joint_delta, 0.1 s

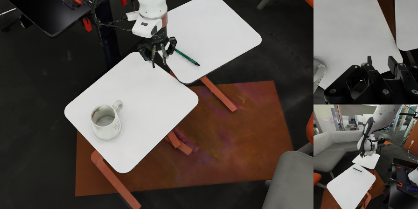R joints 15 38 -18 -127 47 176 -15, 564 -120 125, 22 -14 -97, 52 85 0, 39. Camera 1002 -605 1076, -31 33 -89, 74 67 0

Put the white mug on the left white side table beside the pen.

R527505419535485403582499
